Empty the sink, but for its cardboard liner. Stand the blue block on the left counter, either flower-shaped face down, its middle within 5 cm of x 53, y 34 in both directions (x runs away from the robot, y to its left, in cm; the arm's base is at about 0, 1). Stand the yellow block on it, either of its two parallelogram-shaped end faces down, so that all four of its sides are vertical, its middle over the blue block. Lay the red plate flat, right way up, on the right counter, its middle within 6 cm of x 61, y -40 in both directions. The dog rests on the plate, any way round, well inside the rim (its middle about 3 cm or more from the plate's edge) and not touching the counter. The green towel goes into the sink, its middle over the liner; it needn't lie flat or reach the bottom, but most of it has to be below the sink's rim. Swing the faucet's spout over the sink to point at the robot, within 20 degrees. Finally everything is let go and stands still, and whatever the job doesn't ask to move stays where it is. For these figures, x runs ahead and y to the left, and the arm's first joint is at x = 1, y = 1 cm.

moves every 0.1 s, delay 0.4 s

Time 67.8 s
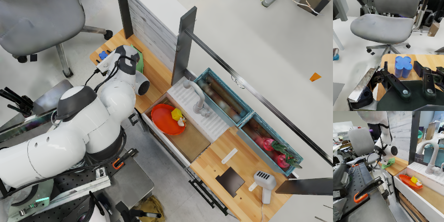C576 R422811394437547562570499572065e449686285

hold
hold
hold
hold
hold
hold
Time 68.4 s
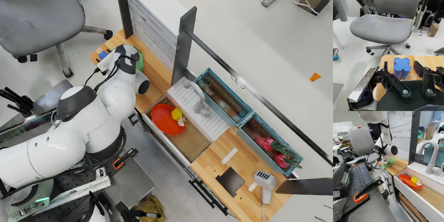C576 R422810395437546562570499572065e449686285

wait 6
R505492493
R512485487
R522468477
R529454469
R531452463499496497483
R528455461498492495483
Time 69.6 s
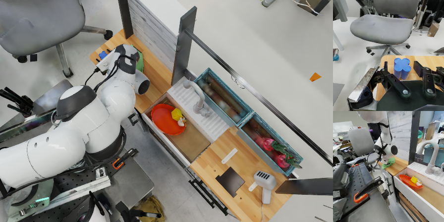C576 R422809395437547562570499572065e449684285

R526467457496486489487
R525478455494481484500
R527484452492476480500
R529487451491473477500
R532488451490471475500
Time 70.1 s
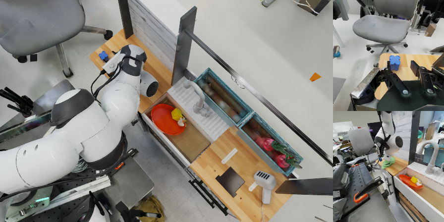C576 R433798387438549562569497572053e452673279

R534488451490471474500
R535490452490471474500
R536493452490471475500
R538499452490471475500
R540504453491470475500
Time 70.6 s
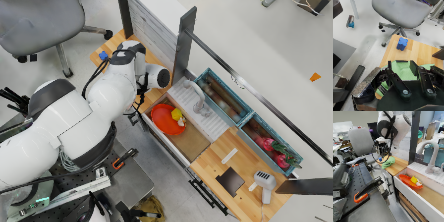C576 R447793370442572537542488590049e446655280

R543510455492470475500
R544514458492469475500
R546519460492469475500
R547522462492469474500
R548526463492468475500
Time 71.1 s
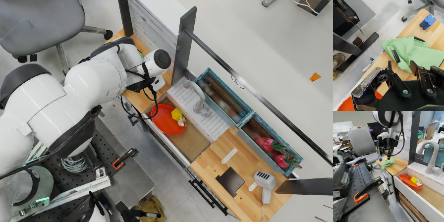C576 R462791355460591511509492599049e438644284

R549528464491468475500
R550533466491469476500
R551539468491470477500
R549549474492475481500
R547558480492479485500
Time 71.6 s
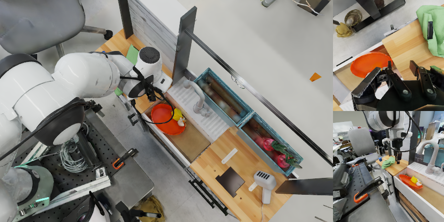C576 R483796339497600491471508595049e431643291

R542563490494486490500
R540565499496490494500
R533557505497494497500
R528548506498495498500
R520534505499496499500
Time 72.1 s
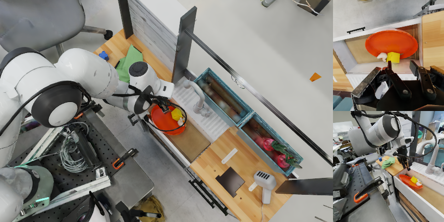C576 R500807327526595486449526582049e428653301

R514524503499497500500
R509517502499497501500
R506514502499497501500
R504514501499497501500
R503514500499497501500
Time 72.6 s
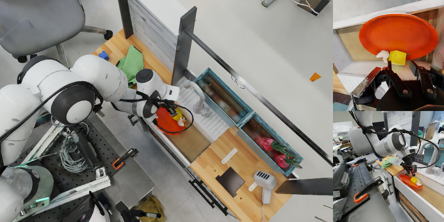C576 R508821327531594485447530579049e431668304

R502514499499497502500
R502511499499498502500
R501506500
hold
R500498501
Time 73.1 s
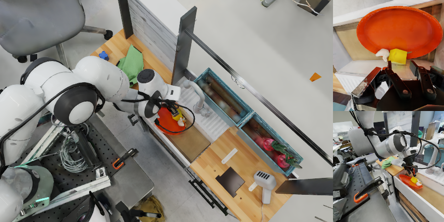C576 R510822328532594485447531579049e431671304

R498497501
R498497500
R498497499
R498497498
R498497498
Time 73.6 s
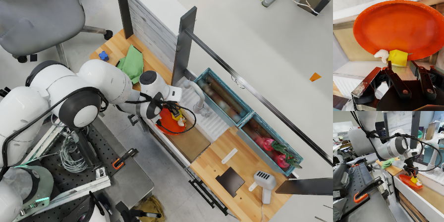C576 R511825328531594486445530578049e433674303

R498497498
R498497498
R498497498
R498497498
R498498498
R498498498
R498499499
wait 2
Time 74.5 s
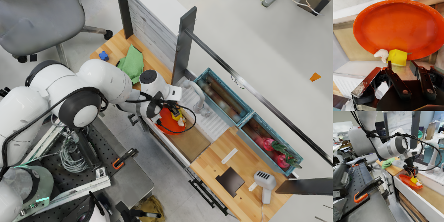C576 R510825328531594485445530578049e433673303

hold
hold
hold
hold
hold
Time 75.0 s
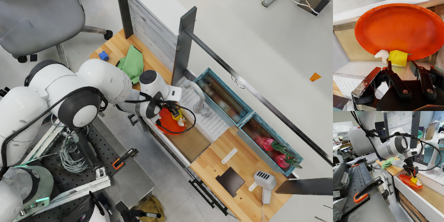C576 R510825327530594485445530578049e433673303

hold
R500503497504498502500
R499506495508496505500
R497510492514493509500
R497511490518492512500
R499511489521491513500
R500508490522492513500
R501506494520493511500
